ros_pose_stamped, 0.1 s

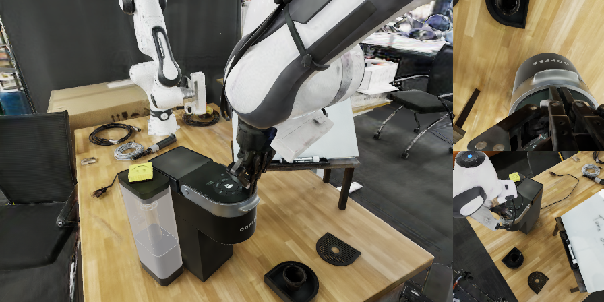R 508 45 327, 15 0 -99, -3 100 0, 7. Camera 217 403 669, 61 -63 -48, -73 -68 -4
pose: {position: {x: 0.5082, y: 0.0446, z: 0.3266}, orientation: {x: -0.015, y: 0.997, z: 0.000, w: 0.074}}
gripper: {position: 0.0068}

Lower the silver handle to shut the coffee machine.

pose: {position: {x: 0.5045, y: 0.0473, z: 0.3221}, orientation: {x: -0.013, y: 0.997, z: 0.000, w: 0.071}}
gripper: {position: 0.0065}
